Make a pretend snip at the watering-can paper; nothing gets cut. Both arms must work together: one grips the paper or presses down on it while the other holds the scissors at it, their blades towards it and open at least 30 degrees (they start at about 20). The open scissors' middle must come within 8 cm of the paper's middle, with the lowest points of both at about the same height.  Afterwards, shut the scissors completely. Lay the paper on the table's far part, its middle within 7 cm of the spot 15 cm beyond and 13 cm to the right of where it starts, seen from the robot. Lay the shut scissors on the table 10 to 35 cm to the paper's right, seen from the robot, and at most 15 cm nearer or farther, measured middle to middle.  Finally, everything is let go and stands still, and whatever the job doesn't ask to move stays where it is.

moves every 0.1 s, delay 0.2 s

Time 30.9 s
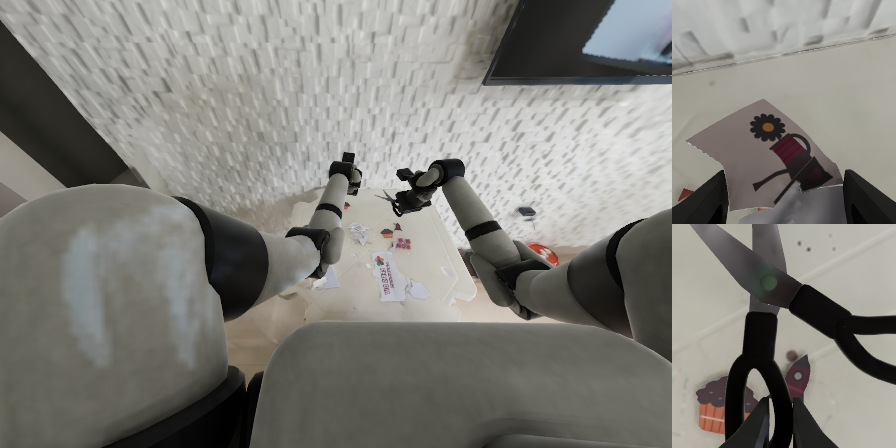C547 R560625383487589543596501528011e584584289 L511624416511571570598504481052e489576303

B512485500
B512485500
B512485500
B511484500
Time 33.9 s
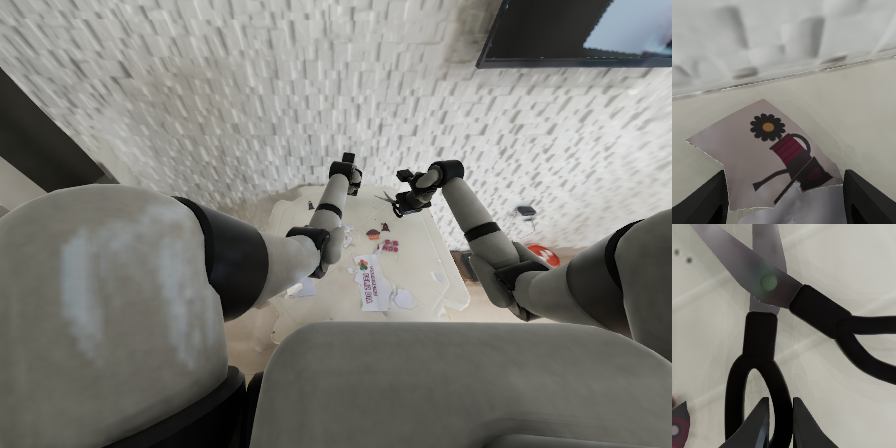C547 R560626383487589543596500528011e584585289 L511624416510571570598504481052e489576303

R498504500e502507501 L502505500e500507501
R499504500e502507500 L502505500e500507501
R500503501e501505500 L502504500e500506500
R499502501e501505501 L502504499e500506500
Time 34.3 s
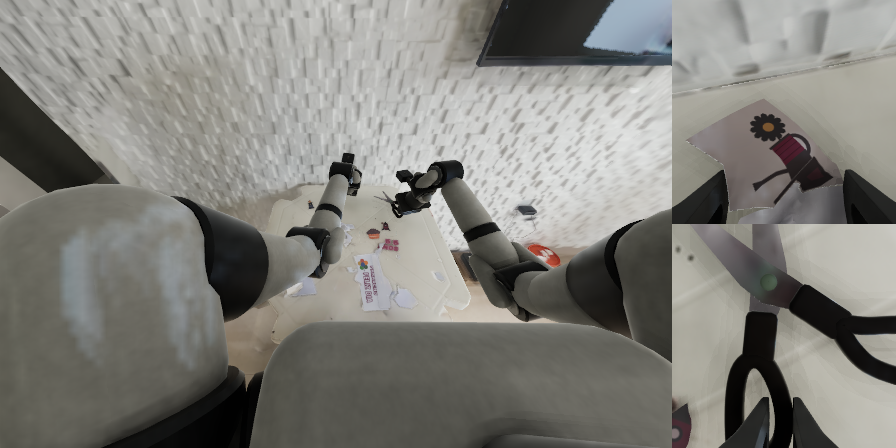C547 R559626383487589543596501528011e584585289 L511624416510571570598504482052e489576303

R499503500e502506501 L502504500e500507501
R498503500e502507501 L502505500e500508501
R499504501e501507500 L502506500e500507501
R500502501e501505500 L501504499e500505500
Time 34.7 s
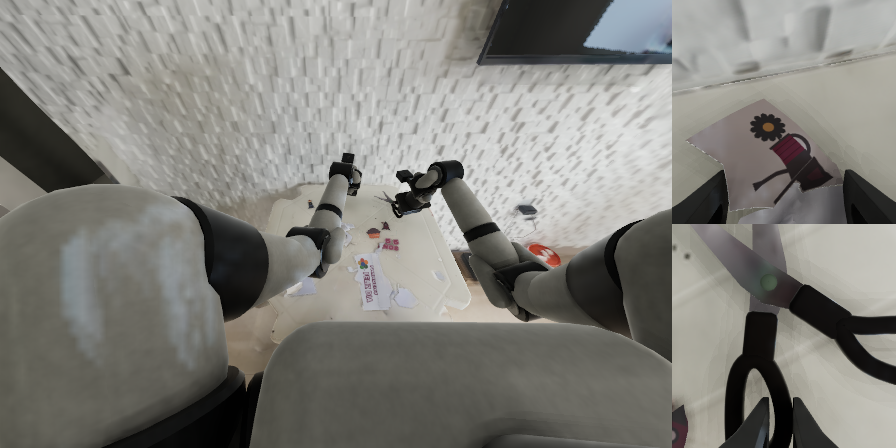C547 R559626383486589543596501528011e584584289 L511624416510571570598504482052e489576303

R499502501e501504500 L502503499e500505500
R499502501e502505500 L502504500e500505501
R499503501e502506501 L501504500e500506501
R498502500e502505501 L502503500e500506501
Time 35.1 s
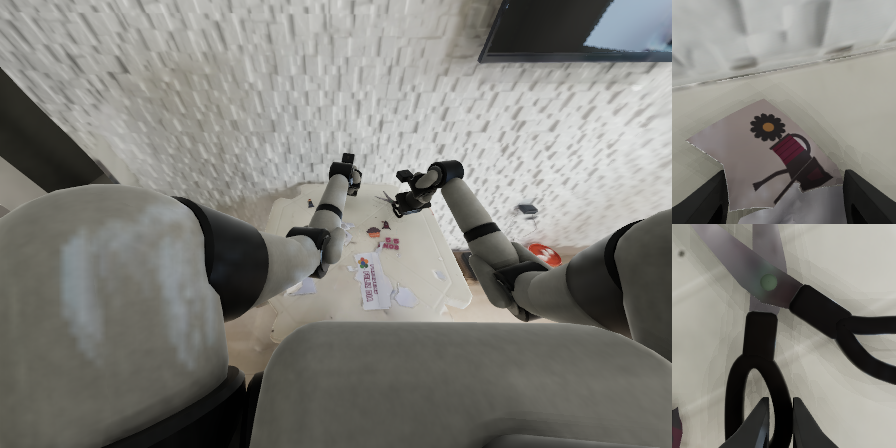C547 R560626383487589543596500528011e584585289 L511624416510571570598504482052e489576303

R499502500e502505500 L502503500e500505501
Re501502500 Le500502501
Re501501500 Le500501500
Re501501500 Le500501500
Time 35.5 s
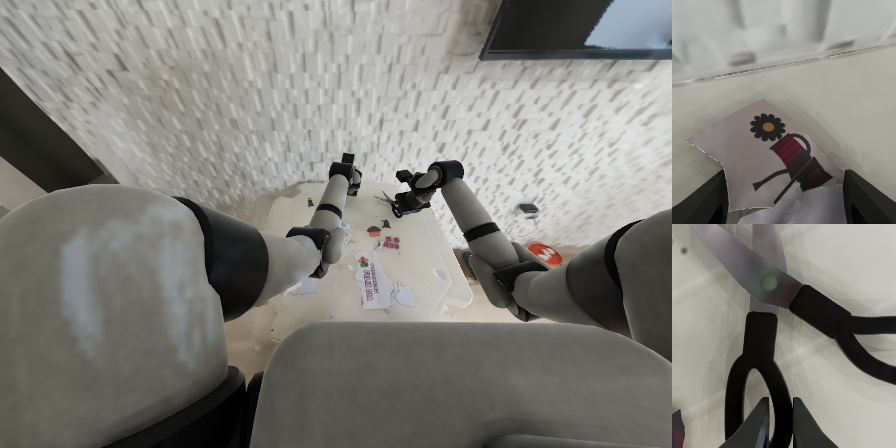C547 R559626383486589543596501528011e584585289 L511625416510571570598504482052e489576303

hold
hold
hold
hold
hold
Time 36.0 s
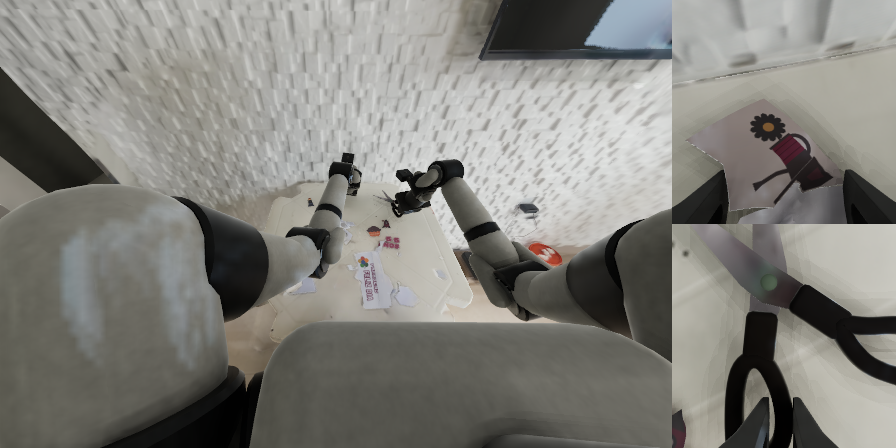C547 R559625383486589543596501528011e584584289 L511624416510571570598504482052e489576303

R501507500 L502506500
R503512500 L503510500
R502514500 L504511499
R501514499 L502508500
R497511498500500500514 L501506501
R497508498500500500509 L501508500
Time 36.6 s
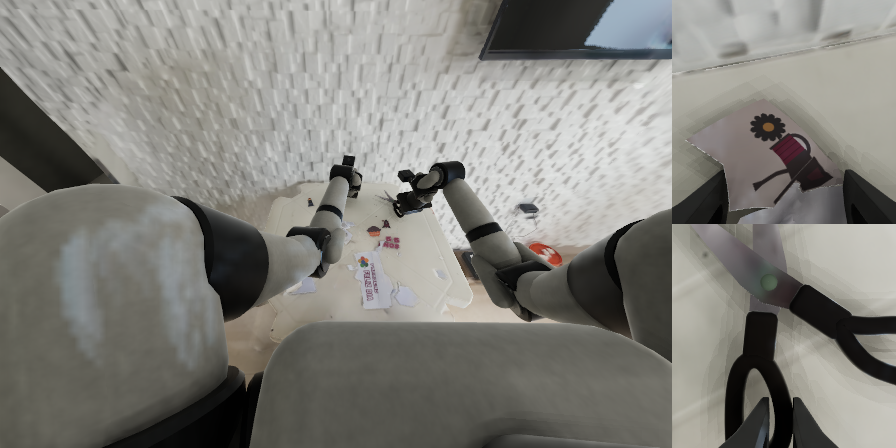C547 R561627384487589544596501527011e584584289 L512627416511571570598504481052e489576303

R498507498 L502505501500499500524e507498501
R498505499 L502502501500499500524e507498501
R498505499 L506500501500501500514
R498505499 L505501500
